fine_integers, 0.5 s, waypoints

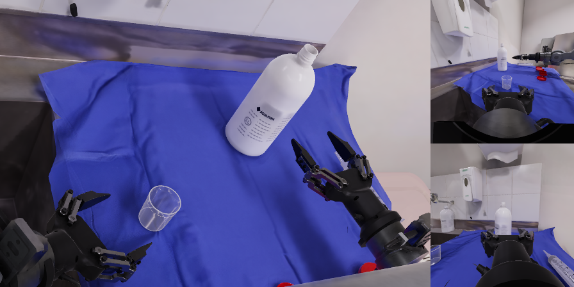R 468 -469 120, 98 18 -3, 18 -98 1, 89. L 380 -134 51, 41 -87 -26, -90 -43 0, 89. Camera 4 213 702, 51 -55 -66, -34 -84 43
46788,-46923,12023,-21664,-2038,-20994,8940,38040,-13445,5120,17582,-11131,13455,8940

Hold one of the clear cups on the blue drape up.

48136,-45747,11223,-21302,-1907,-21265,8940,38036,-13480,5118,17568,-11137,13450,8940
